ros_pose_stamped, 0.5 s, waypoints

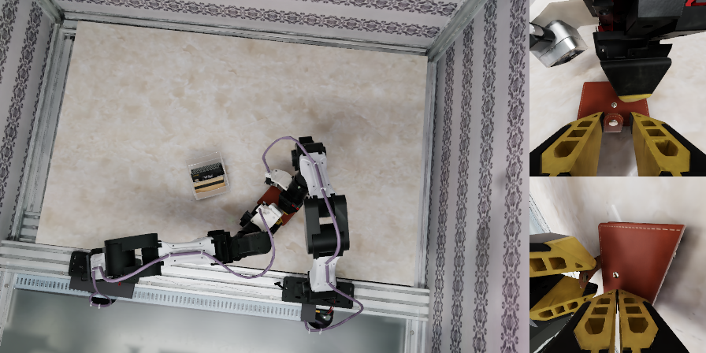R 222 -189 30, -50 29 -81, 69 -42 -58, 0. L 202 -151 41, 64 -47 -60, -58 -81 2, 31. Camera 55 -150 1451, 18 2 -98, 11 -99 0
right_pose: {position: {x: 0.2224, y: -0.1885, z: 0.0301}, orientation: {x: -0.829, y: -0.468, z: 0.155, w: 0.265}}
right_gripper: {position: 0.0000}
left_pose: {position: {x: 0.2023, y: -0.1509, z: 0.0406}, orientation: {x: 0.854, y: -0.271, z: 0.421, w: 0.143}}
left_gripper: {position: 0.0308}

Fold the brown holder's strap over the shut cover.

right_pose: {position: {x: 0.2223, y: -0.1885, z: 0.0301}, orientation: {x: -0.829, y: -0.468, z: 0.155, w: 0.265}}
left_pose: {position: {x: 0.1874, y: -0.1315, z: 0.0452}, orientation: {x: 0.850, y: -0.272, z: 0.433, w: 0.127}}
left_gripper: {position: 0.0314}
